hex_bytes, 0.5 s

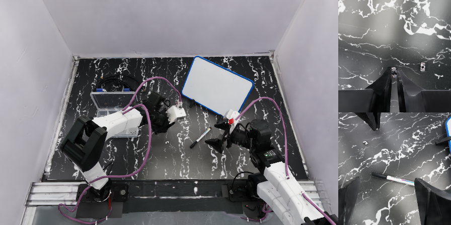R 171 820 389, -82 27 50, 53 2 85, 77. L -23 911 451, 55 82 16, 27 1 -96, 8. Camera 957, -1 86 51, 100 1 0

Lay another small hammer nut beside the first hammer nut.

8008008008008008001E47CA8168AC801809800FFF
